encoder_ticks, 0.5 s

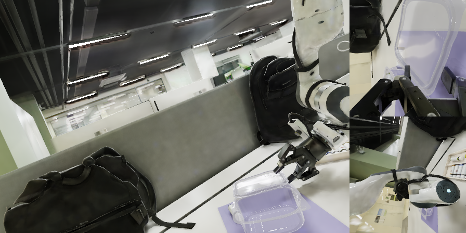R joints -9 41 -7 -125 106 114 100, 570 25 56, 55 73 -41, -16 -39 -91, 45. Camera 51 592 415, 88 -47 -6, -46 -81 -37
1944,2513,1964,623,3253,3342,3183,45

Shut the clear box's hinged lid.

1948,2460,1948,572,3233,3311,2885,45
